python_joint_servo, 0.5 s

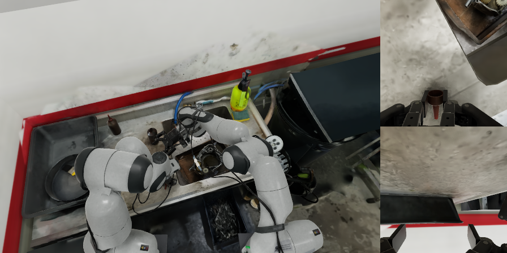R joints 14 62 21 -75 56 112 52, 517 243 112, -46 80 -37, -87 -50 1, 90. L joints -9 16 -4 -160 17 175 -17, 346 181 15, 0 0 -100, -24 -97 0, 25. Camera -93 42 1256, 56 0 -83, -2 -100 -1
right.servo_j([0.239, 1.076, 0.359, -1.306, 0.980, 1.955, 0.900])
right.gripper.move(0.090)
left.servo_j([-0.154, 0.273, -0.075, -2.790, 0.298, 3.050, -0.289])
left.gripper.move(0.025)

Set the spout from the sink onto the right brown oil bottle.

left.servo_j([0.017, 0.096, -0.268, -2.804, 0.119, 2.884, -0.135])
left.gripper.move(0.000)
